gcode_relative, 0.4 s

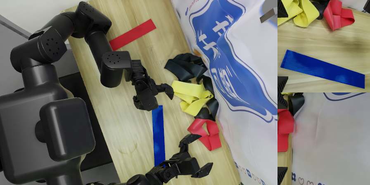R 484 -236 139, 82 10 -56, 12 -99 0, 108. L 353 -19 69, 32 -48 -82, -95 -14 -28, 108. Camera 273 5 1314, 0 4 -100, 96 -26 -1

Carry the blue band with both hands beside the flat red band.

T2 G91 G1 X-9.8 Y-7.5 Z-5.7 A3.4 B7.5 C-7.6 S107.8
